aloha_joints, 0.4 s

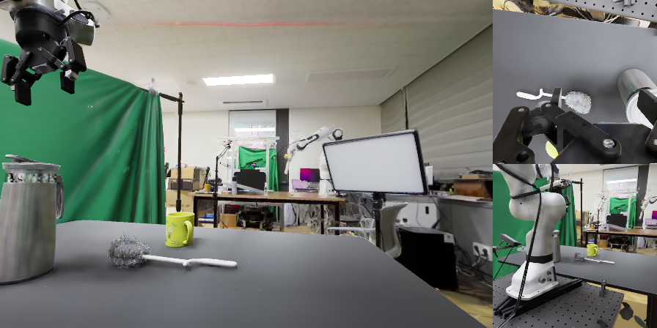R joints 6 -36 18 -145 -2 103 9, 315 108 355, -3 -26 -96, -20 95 -25, 87. Camera 54 -360 206, 96 27 8, 27 -96 1
[0.112, -0.622, 0.312, -2.528, -0.039, 1.806, 0.162, 0.99]

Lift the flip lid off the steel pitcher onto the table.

[0.242, -0.502, 0.252, -2.530, 0.119, 2.024, -0.110, 0.99]
